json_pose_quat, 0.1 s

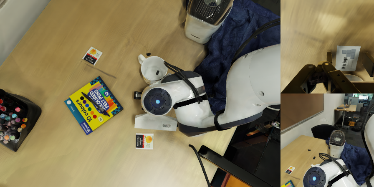R 620 175 11, 12 -28 -95, 92 39 1, 54. Camera 538 436 980, 13 -24 -96, -88 -47 0
{"arm": {"position": [0.620, 0.175, 0.011], "rotation": [0.130, 0.545, 0.824, -0.082], "gripper": 0.054}}

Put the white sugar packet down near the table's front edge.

{"arm": {"position": [0.618, 0.175, 0.014], "rotation": [0.129, 0.546, 0.824, -0.082], "gripper": 0.013}}
